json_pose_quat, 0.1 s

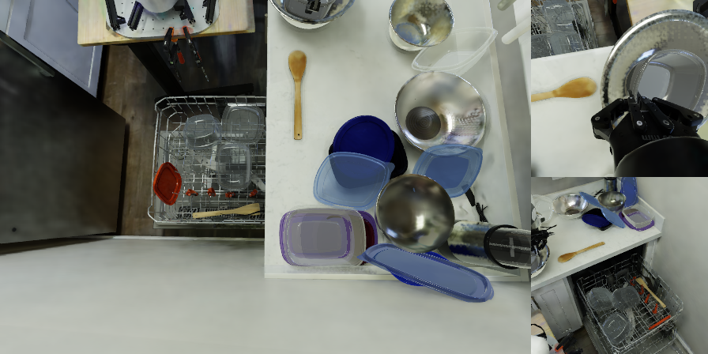R 248 517 84, -14 -11 -98, -96 26 10, 8. Camera 859 327 752, -15 2 -99, 9 100 0
{"arm": {"position": [0.248, 0.517, 0.084], "rotation": [0.087, 0.608, -0.789, 0.001], "gripper": 0.008}}

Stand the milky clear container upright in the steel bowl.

{"arm": {"position": [0.250, 0.519, 0.077], "rotation": [0.075, 0.605, -0.793, 0.005], "gripper": 0.000}}
